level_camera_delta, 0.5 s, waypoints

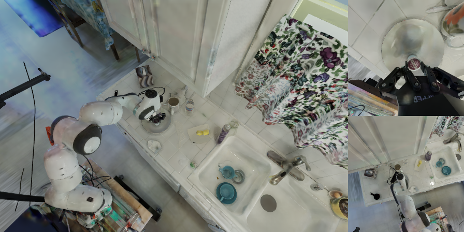R -126 1181 559, 0 100 -3, 100 1 8, 44. Camera 1438, 0 89 45, 100 0 0

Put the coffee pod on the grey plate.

R507508512503501500460
